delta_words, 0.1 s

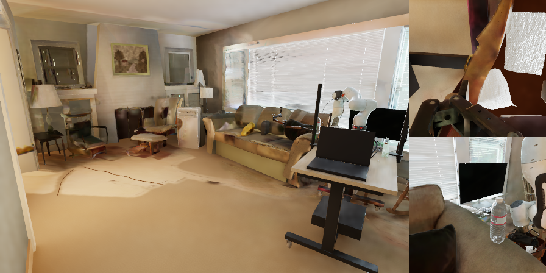R 1480 841 2585, -3 94 -34, 64 28 72, 88. Camera 770, 0 23 97, 100 0 0

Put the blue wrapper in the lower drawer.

R left 2 up 87 near 2 tipaway 1 cw 1 tipright 1 open 1
